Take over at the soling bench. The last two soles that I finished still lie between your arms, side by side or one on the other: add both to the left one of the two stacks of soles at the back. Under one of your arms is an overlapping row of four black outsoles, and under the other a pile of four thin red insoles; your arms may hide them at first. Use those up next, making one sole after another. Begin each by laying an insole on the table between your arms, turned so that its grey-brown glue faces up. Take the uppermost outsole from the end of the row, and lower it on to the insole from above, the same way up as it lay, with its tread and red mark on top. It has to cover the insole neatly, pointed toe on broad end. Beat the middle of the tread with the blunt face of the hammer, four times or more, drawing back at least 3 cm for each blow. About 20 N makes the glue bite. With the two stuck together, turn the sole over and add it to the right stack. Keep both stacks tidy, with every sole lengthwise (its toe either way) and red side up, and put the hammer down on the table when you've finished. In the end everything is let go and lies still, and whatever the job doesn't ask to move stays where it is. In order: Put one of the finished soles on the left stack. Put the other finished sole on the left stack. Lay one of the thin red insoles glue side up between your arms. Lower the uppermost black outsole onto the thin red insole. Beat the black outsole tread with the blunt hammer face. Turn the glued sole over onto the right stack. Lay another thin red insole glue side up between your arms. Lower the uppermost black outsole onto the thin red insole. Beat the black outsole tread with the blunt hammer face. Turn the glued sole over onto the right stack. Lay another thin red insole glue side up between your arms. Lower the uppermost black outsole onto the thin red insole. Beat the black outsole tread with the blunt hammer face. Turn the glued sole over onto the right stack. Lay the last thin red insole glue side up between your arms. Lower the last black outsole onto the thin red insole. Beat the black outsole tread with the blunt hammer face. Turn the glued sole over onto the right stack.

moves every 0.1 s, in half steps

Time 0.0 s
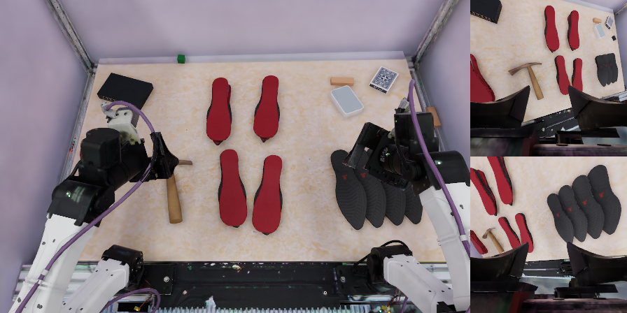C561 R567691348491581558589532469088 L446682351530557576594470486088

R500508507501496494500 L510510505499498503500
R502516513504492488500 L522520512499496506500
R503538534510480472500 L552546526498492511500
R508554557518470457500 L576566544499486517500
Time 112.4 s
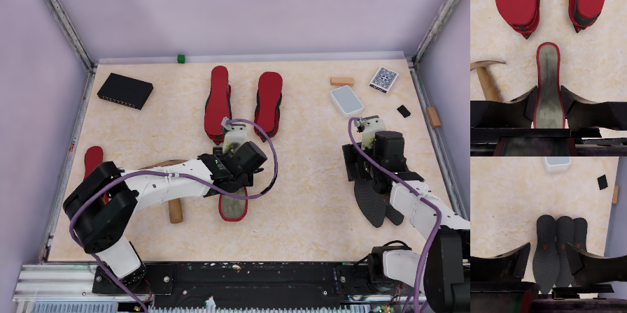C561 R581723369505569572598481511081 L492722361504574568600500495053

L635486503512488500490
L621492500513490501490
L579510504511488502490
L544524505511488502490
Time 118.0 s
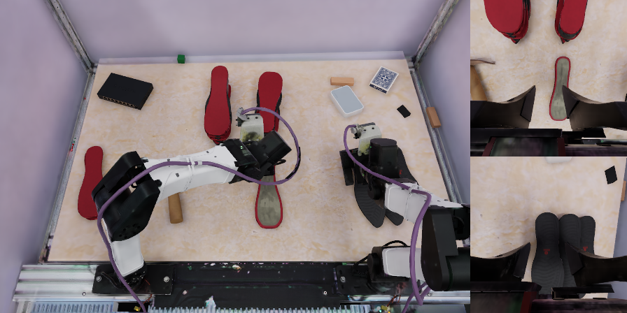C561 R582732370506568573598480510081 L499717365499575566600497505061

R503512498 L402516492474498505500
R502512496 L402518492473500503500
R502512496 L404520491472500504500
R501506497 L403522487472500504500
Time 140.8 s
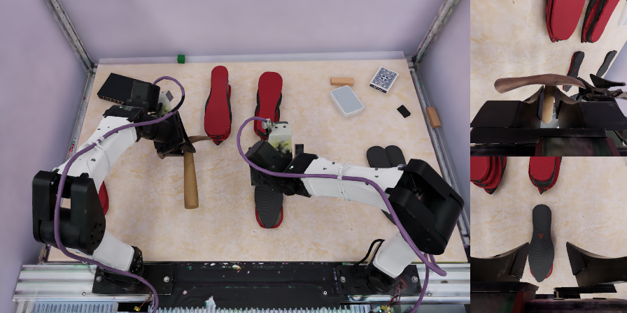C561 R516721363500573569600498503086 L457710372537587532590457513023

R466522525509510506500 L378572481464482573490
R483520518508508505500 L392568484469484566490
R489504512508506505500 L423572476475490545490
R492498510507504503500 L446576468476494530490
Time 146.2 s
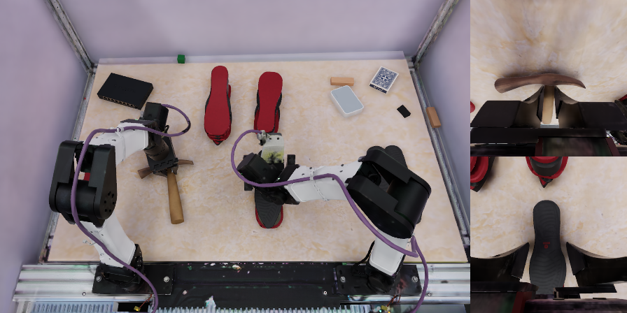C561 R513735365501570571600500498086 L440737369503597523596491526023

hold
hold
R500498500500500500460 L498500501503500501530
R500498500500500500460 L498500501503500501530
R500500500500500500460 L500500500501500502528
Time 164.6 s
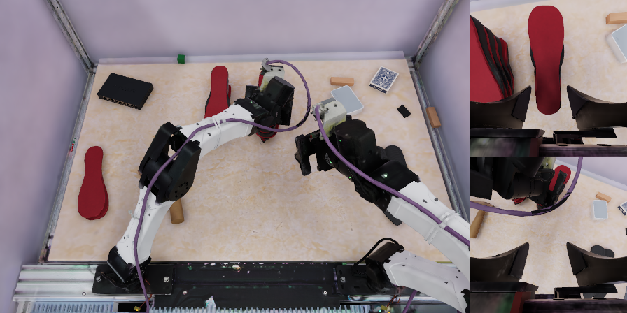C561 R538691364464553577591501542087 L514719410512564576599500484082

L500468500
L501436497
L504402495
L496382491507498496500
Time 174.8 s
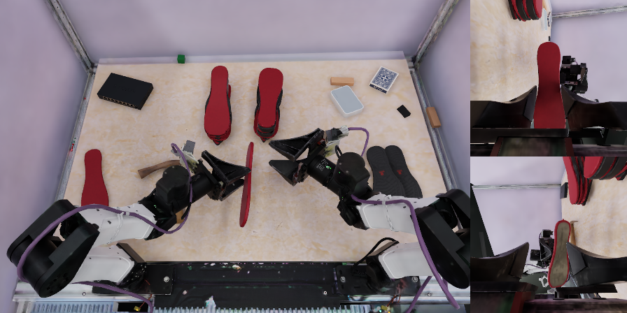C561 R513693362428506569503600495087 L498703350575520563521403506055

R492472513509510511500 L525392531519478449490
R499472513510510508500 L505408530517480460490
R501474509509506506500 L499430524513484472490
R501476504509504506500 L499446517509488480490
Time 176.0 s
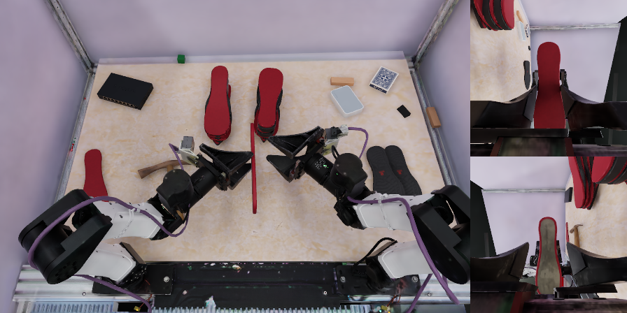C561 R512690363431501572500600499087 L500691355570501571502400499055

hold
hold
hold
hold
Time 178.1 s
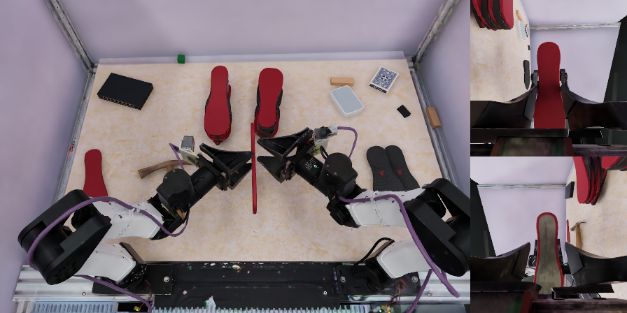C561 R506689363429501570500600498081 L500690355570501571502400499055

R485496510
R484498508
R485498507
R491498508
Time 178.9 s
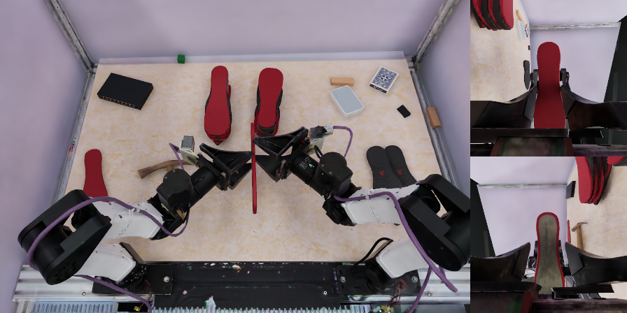C561 R503689363429501570500600499081 L500691355570501571502400499055

R497498507
R497498507
R497500507
R498500504
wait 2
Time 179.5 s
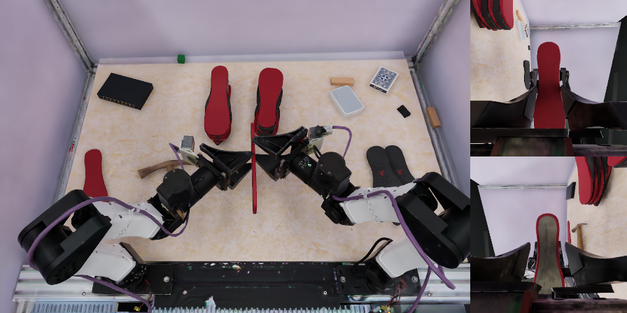C561 R503689364429500571500600499081 L500691355570501571502400499055

hold
hold
hold
hold
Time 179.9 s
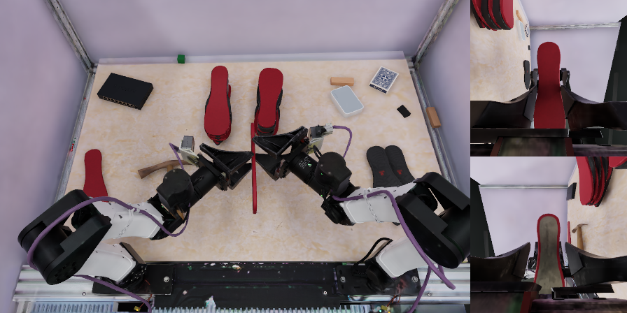C561 R503689364430500571500600500081 L500690355570501571502400499055

R500502500500498500460
R500502500500498500460
R500502500500498500461
R500498500500498500481
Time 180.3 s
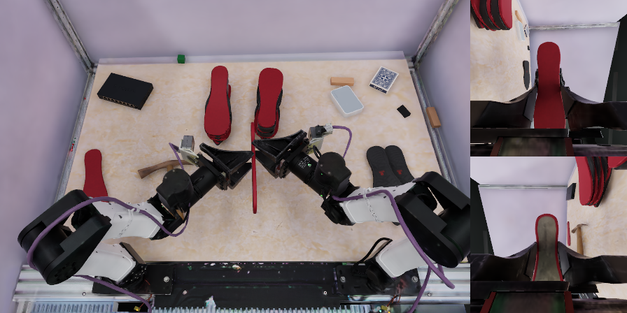C561 R503689364430500571500600500050 L500690355570500571502400499055

R499498498500498500481
R499500498500498500481
L500504500498500501530
L500504500498500501530
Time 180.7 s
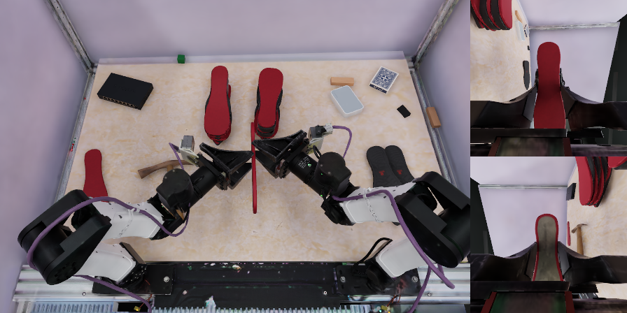C561 R503689364429500571500600500049 L500690355570500571502400499069

L500504500498500501527
hold
hold
hold
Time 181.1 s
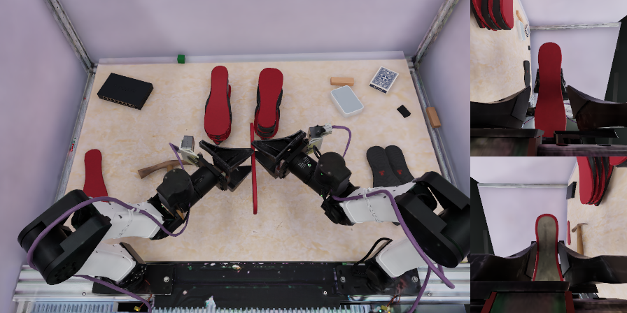C561 R503689363429500570500600500049 L500691355570501571502400499084

hold
R506500501 L487500499
R510500501 L474498500
R522502500499500498490 L445500500498502501500
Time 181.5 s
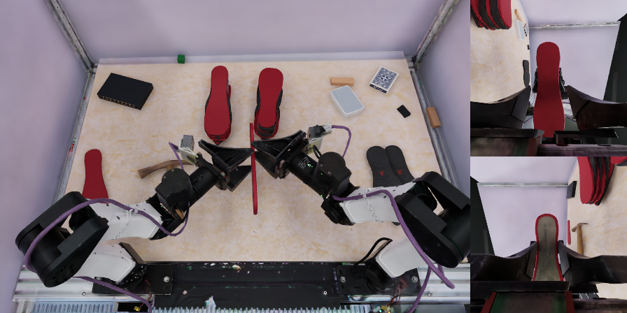C561 R503689363428500570500600500049 L499689355571499571501400498084

R534504501499502496490 L415512505496500505500
R537518505499502477490 L402540507487504528500
R533536500496502457490 L408566502476510547500
R523562499492500433490 L420590502465518568477
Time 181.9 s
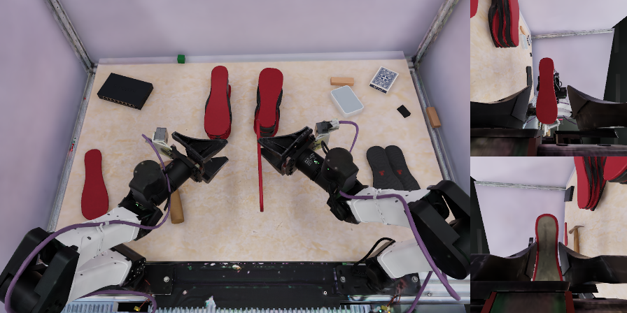C561 R507688365429504571508600503049 L483686359567504574509400498081

R517578504490502418490 L428602504457522581477
R514594507488502408490 L431612504452524588483
R519610504485504400490 L427624495447524591500
R526620500485506396490 L421628489446524593500
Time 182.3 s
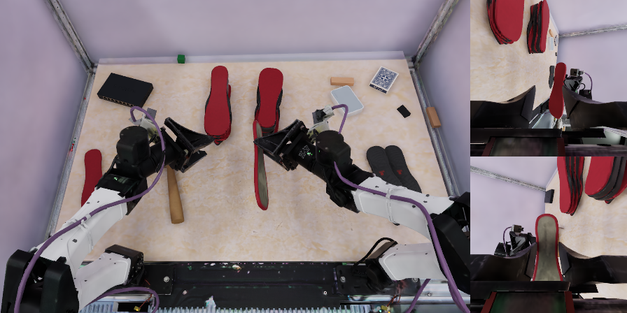C561 R507693367435528570543590504049 L472692365563539567545411510061

R531620496485506393490 L413626487446522593500
R538620499487508392490 L406616487450522592500
R544620502487510389490 L398608490453518593500
R550614501488510391490 L392600492456516593500
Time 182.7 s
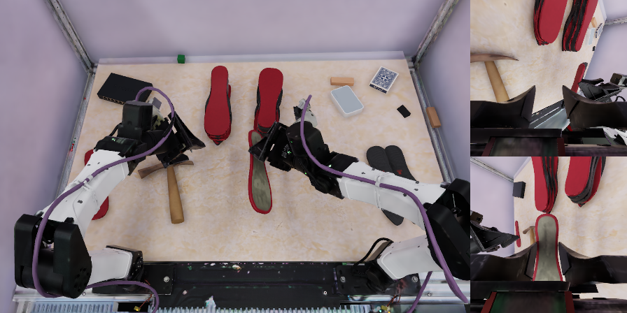C561 R506704369453555569577563502049 L462704368545573551577439520061

R555604500491510391490 L387594495458516594500
R559596500493510395490 L384588497458514594500
R562590500496512398490 L382582495460514593500
R563590497497510414490 L401584491466510577500
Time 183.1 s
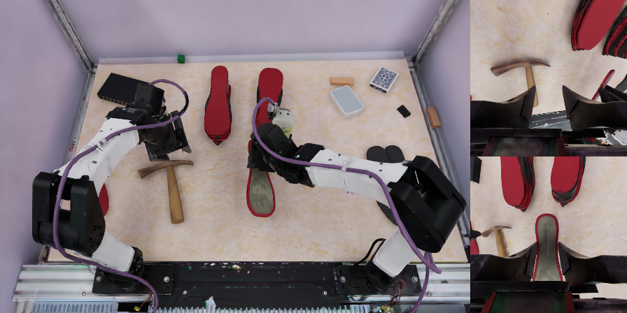C561 R507717370480571568597526501049 L449714372514592536595477521061

R561588494499510432490 L419584486473508561500
R558582491498508453490 L444574479481506541500
R548572493501508468490 L462562482487504528500
R541558493502508477490 L476546482492502517500
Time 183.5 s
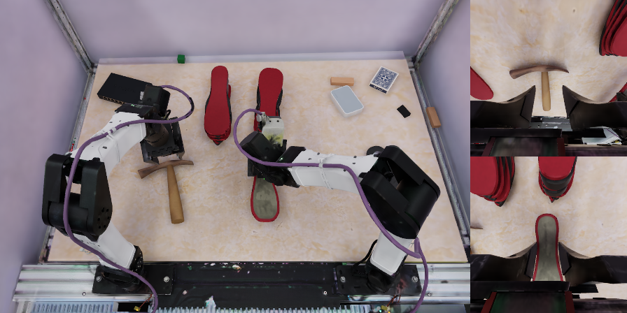C561 R510727370494574567600508500049 L442721373499595530598495519061

R535554492502506482490 L482538480492502513500
R532548491502506484490 L486534478490502511500
R530542490501506487490 L487532480489502509500
R531536489501506487490 L487532477489500509500
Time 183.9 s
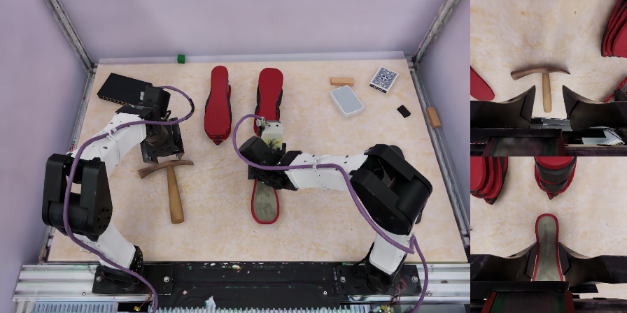C561 R510732371495573568600507500049 L441722373498595531598496519061

R531532489500506486490 L487532477489500509500
R533528488500506486490 L489528479489500509500
R533524488500506486490 L493518485493500507500
R533522488500504486490 L496506493
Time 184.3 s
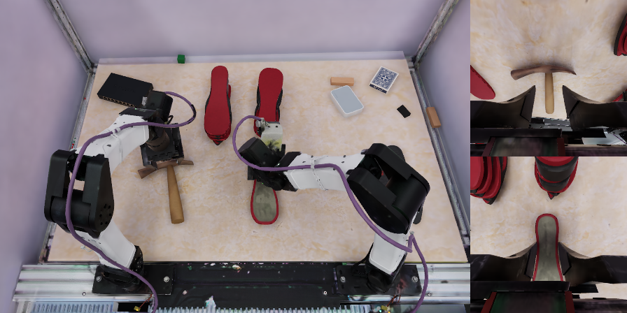C561 R510733371495573568600507500049 L440725371495596527598500519061

R535522487500504486490 L497502495
R536522486499506484490 L498500494
R532520486498504487490 L499500496
R521510491499504491490
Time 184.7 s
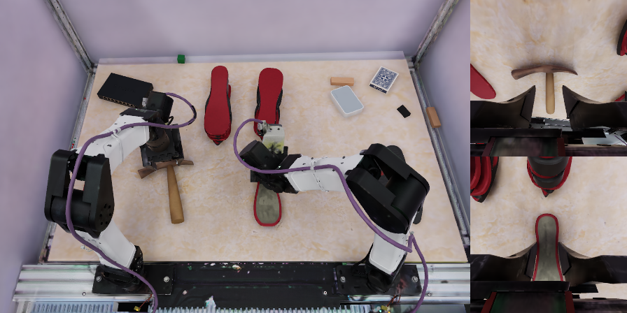C561 R513734370499573568600503498049 L440726370494596527598501519061

R515508493498502494490
R508504495
R506504494
R504502495
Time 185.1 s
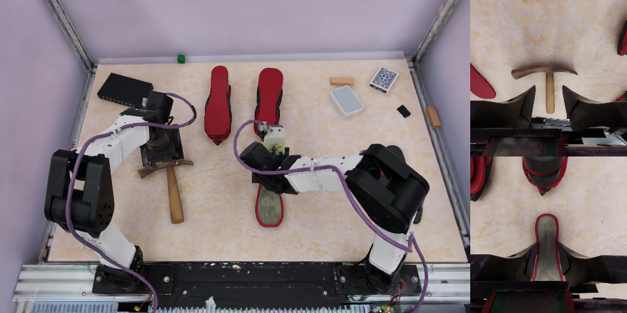C561 R514735370501573568600501498049 L440726370494596526598501519061

R502502496
hold
hold
hold
hold
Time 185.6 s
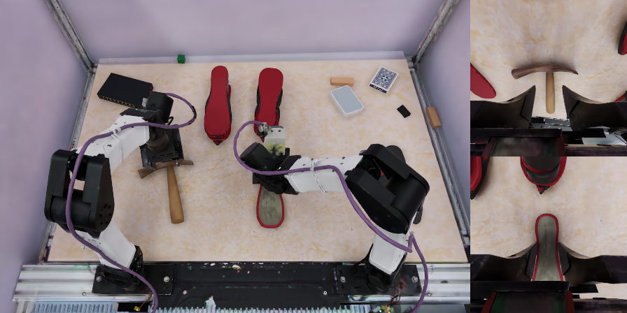C561 R514735369502573568600500498049 L440726370494596526598501519061

R497498499500500500530
R497498499500500500530
R498498501500500500526
hold
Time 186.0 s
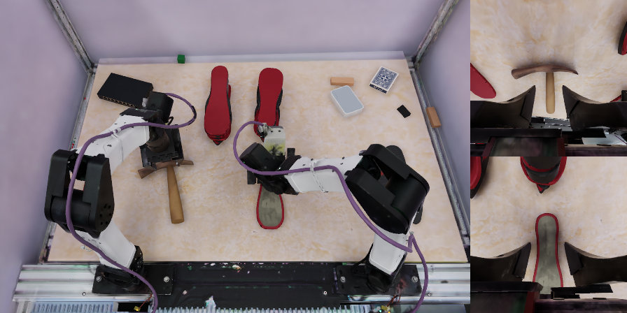C561 R514735369502573568600500498078 L440726370494596526598501519061

hold
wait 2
R497486502
R497474502
R499442503
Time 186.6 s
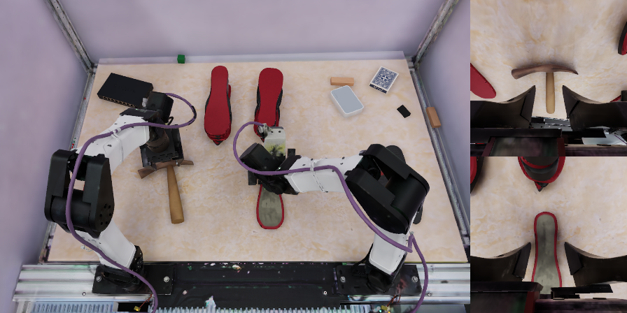C561 R515736368503574567600498498078 L440726370494596526598501519061

R499410506
R527396509505498504500
R556398509507496503500
R610430505504494495500
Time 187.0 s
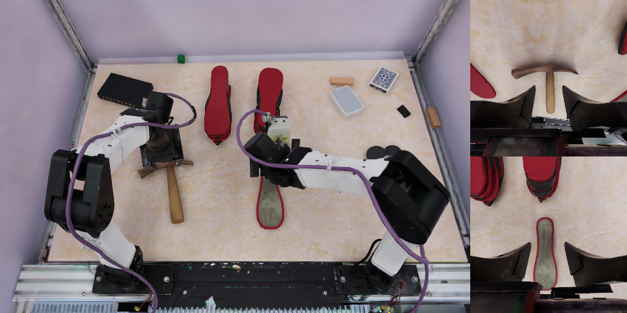C561 R518721370501572570600501498078 L440726370494596526598501519061

R653466501501492487500
R678494494498488482500
R673498495499482484500
R657488503504478488500
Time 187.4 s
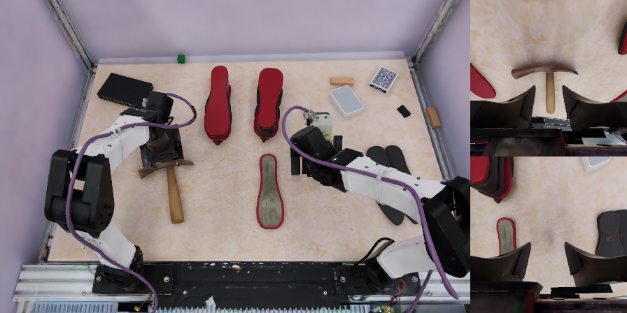C561 R548720368509573568600491496078 L440726370494596526598501519061

R650482510506474491500
R646482512508472490500
R645484513508470490500
R640488514510466489500
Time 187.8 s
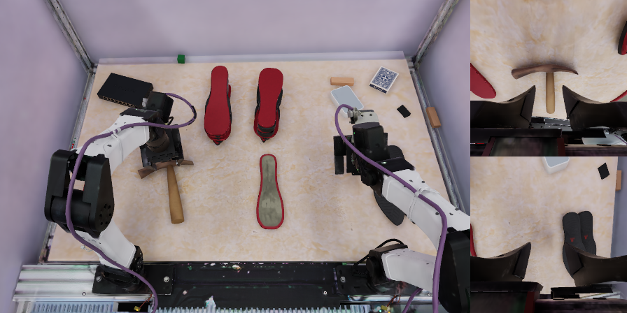C561 R577718368513572568599486497078 L440726370494596526598501519061

R636488514510464489500
R595506517511464491500
R558520520513464494500
R511532524512466497500
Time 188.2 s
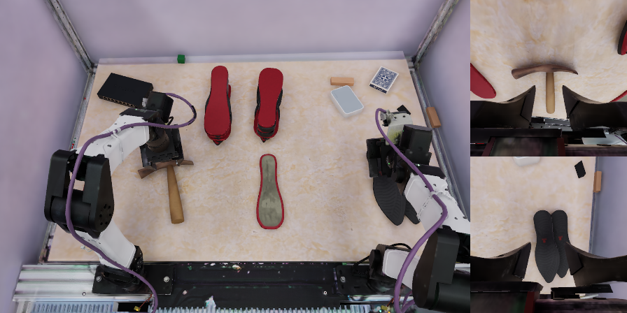C561 R596719367514572568598481500078 L440726370494596526598501519061

R492534524512472500500
R490514525513482501500
R493496526516486502500
R495486525516490502500
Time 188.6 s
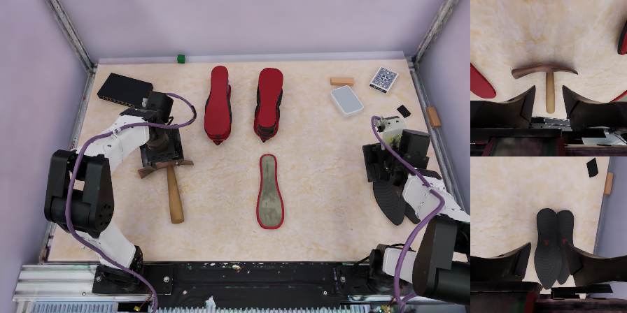C561 R594725367508572569598481509078 L440726370494596526598501519061

R497488521513492501500
R496490517511492502500
R495492515511494502500
R497494514508494502500
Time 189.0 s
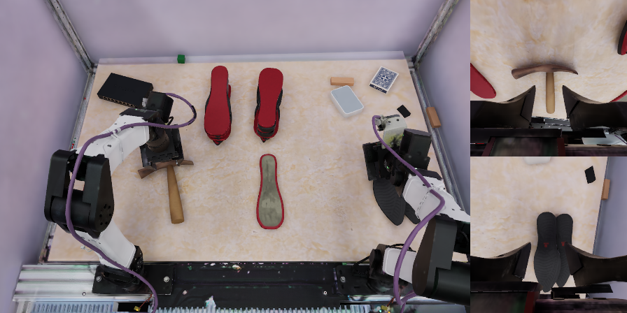C561 R594724369506570571598481510078 L440726370494596526598501519061

R497496509506496501500
R499498506
hold
hold
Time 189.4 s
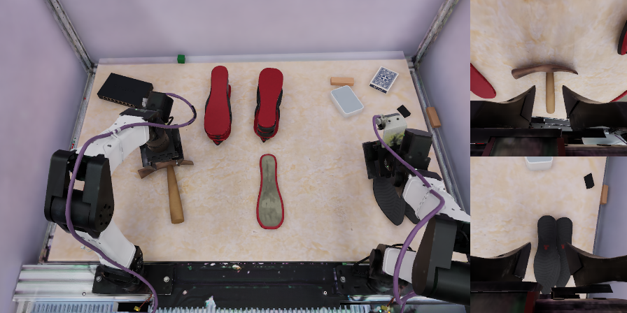C561 R594723370504568573598481512078 L440726370494596526598501519061

R501504497
R501504497
R501502497
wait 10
R502514499
R503528501501502497500
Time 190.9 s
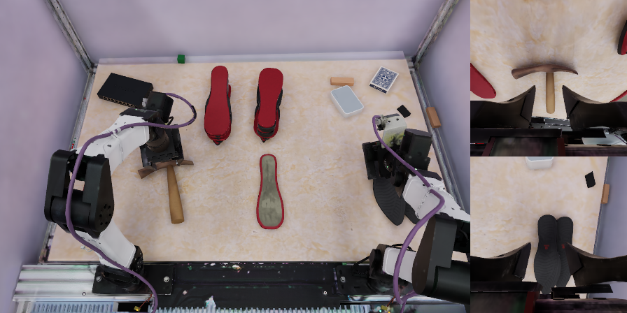C561 R594724370504569573598482512078 L440726370494596526598501519061

R503526501
R505528504
R506516513508502497500
R508512519509502496500
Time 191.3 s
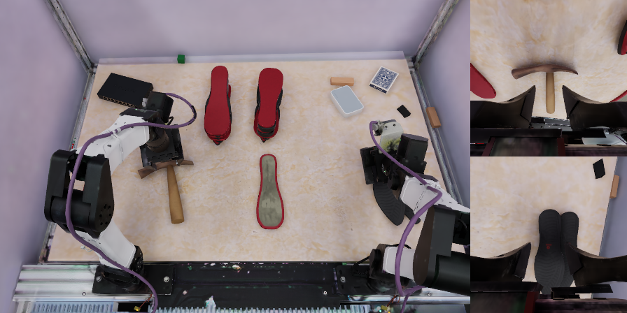C561 R594730368504571570598482512078 L440726370494596526598501519061

R505512516508502497500
R505506516509502496500
R505506516509502496500
R504508514509502496500
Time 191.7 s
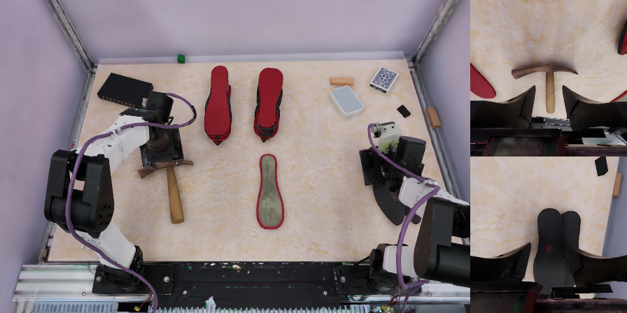C561 R594732369505571570598481511078 L440726370494596526598501519061

R504506514508502497500
R503502512508502497500
R504498514508502497500
R503496512508502497500
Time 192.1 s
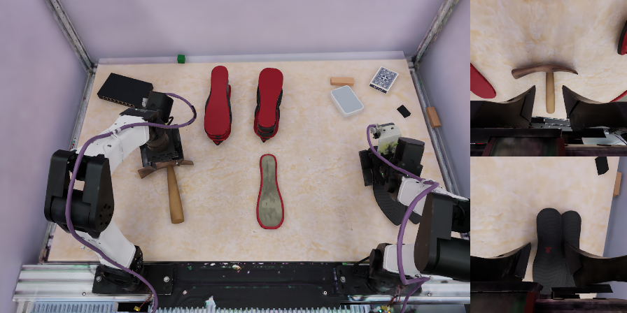C561 R595734369506570571598481511078 L440726370494596526598501519061

R501498509506500498500
R500496507506500498500
R498496508
R498496508
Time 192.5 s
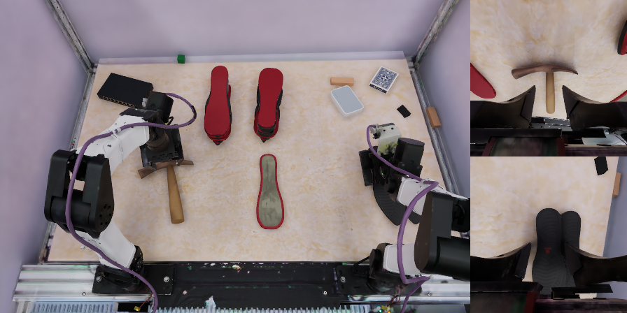C561 R595734369507570571597480510078 L440726370494596526598501519061

R498496508
R499498506
R499498503
hold
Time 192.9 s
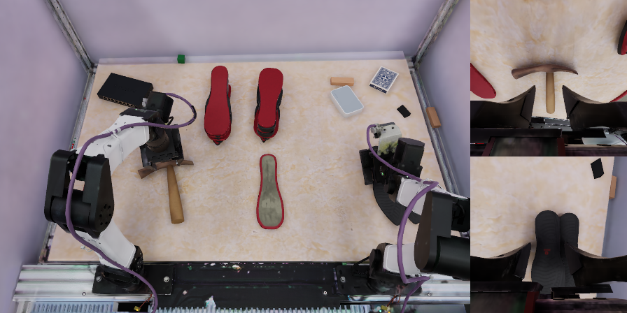C561 R595733370507568573597479510078 L440726370494596526598501519061

hold
hold
R500502500498502501460
R500502500498500501460
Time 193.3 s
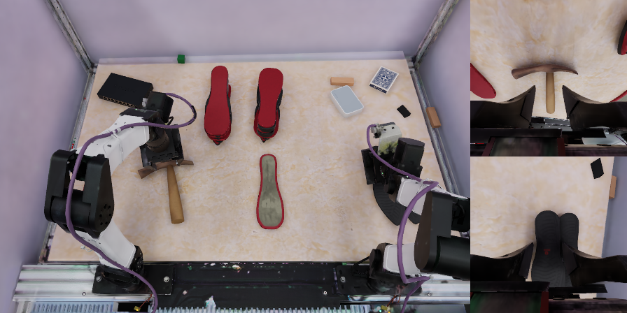C561 R595733370508568573597479509063 L440726370494596526598501519061

R500500500498500501463
R498500501500500500473
R497500499500500500473
R498500501500500500473
R498486501
R498474501
